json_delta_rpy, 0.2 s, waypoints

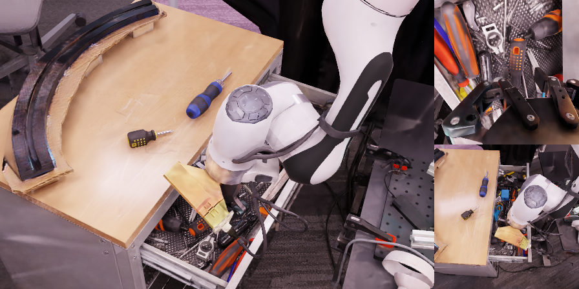R 478 242 -47, 22 -9 -97, 91 -35 24, 41. Camera 199 846 827, 28 -63 -72, -91 -41 0

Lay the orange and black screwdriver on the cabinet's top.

{"arm": {"position": {"x": 5.7, "y": -2.9, "z": -18.5}, "rotation": {"roll": -0.1, "pitch": -0.2, "yaw": 0.1}}}
